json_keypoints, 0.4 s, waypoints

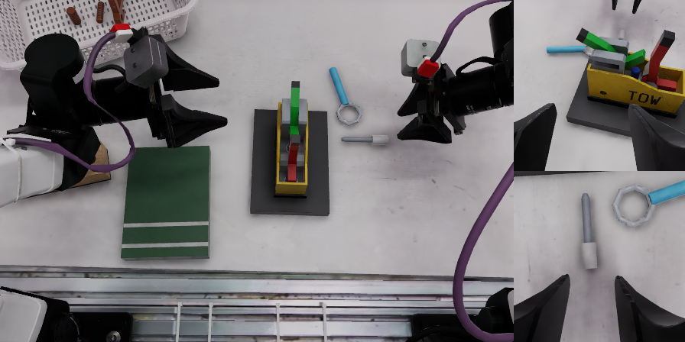R 317 -205 68, 7 77 -64, 100 -10 0, 37. L 308 82 152, 22 -97 -7, -98 -22 0, 60. Camera -3 17 690, 36 1 -93, 1 -100 -1
{"right": {"points": [308.4, -296.6, 145.1, 289.2, -202.0, 68.5, 345.6, -207.5, 68.5]}, "left": {"points": [282.5, 198.4, 161.1, 269.1, 72.9, 152.2, 347.4, 90.2, 152.1]}}

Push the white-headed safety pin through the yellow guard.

{"right": {"points": [310.6, -295.8, 133.9, 286.7, -196.9, 64.5, 342.4, -198.8, 65.0]}, "left": {"points": [282.4, 198.4, 161.1, 269.1, 72.9, 152.2, 347.2, 90.2, 151.9]}}
